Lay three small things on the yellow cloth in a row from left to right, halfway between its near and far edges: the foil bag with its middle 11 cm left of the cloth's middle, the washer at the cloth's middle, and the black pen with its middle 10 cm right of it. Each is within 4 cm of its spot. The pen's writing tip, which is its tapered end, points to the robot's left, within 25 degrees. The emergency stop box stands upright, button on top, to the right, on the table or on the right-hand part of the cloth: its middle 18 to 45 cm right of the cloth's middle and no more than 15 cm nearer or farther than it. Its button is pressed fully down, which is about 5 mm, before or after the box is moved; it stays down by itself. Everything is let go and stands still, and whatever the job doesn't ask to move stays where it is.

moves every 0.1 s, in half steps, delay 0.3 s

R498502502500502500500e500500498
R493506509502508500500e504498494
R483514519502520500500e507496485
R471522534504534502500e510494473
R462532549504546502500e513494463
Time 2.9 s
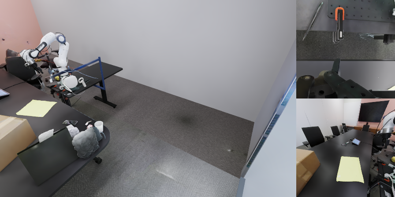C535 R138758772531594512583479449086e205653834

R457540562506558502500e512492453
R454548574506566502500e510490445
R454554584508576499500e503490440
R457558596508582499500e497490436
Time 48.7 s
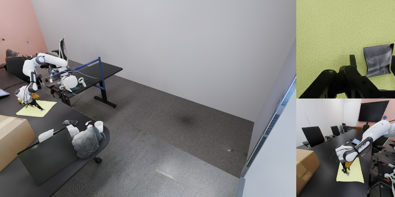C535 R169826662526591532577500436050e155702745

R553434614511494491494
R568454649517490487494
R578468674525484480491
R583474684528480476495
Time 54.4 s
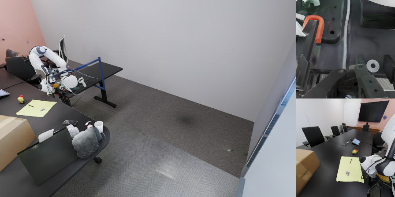C535 R210822744540568562586496450030e156676763

R500508498498502506493
R500508498498502506493
R498506500498500504491
R498504504
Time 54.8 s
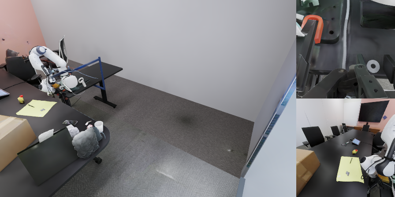C535 R210823744540568562586495449029e156676763

R498504504498500502494
R496504504
R496504504498500502493
R496504506
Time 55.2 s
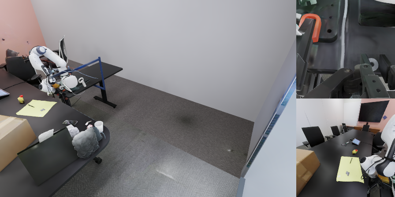C535 R210823743540568561586496448019e156676763

R494504506
R494504506
R494496506
R494488506
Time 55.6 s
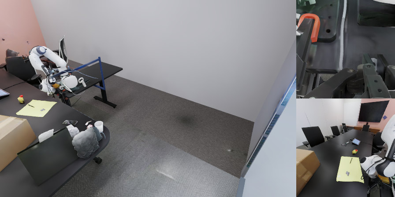C535 R210823743540569561586496448013e156676763

R494480506
R494472506
R494472506
R494474504
R496476502
R498478502
R498478502
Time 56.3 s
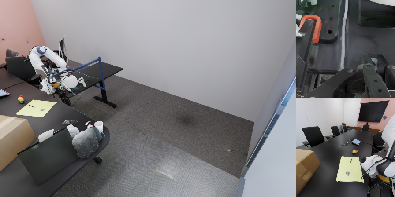C535 R210822743539569561586497449013e157676763

R498478502
R498480502
R498484504
R500488504
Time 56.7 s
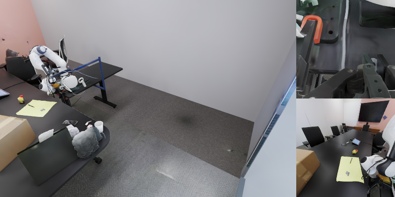C535 R210822743539569561586497449013e157675764

R500494504
hold
hold
hold
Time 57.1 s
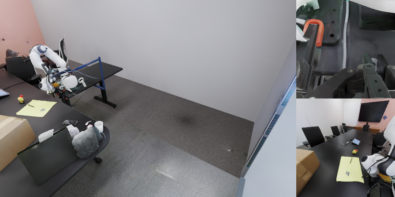C535 R210820744539570560585497448013e158673766

hold
hold
hold
hold
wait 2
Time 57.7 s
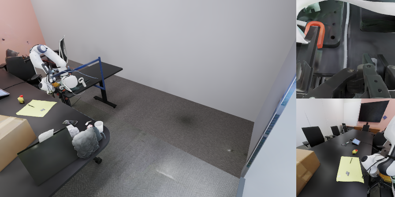C535 R210819744539569561586497448013e158673766

hold
hold
hold
hold
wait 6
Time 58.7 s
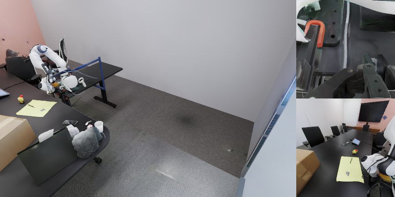C535 R209819744539569560586496448013e158673766

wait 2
R495496492
R491492485
R479482464
R468474446
R446470422498500502500
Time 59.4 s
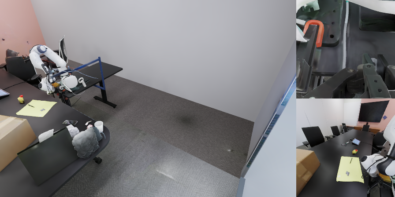C535 R210819743540569561586496448013e157673765

R426470404496500504500
R409478393491500509500
R397488390487500513500
R393498390481500518500
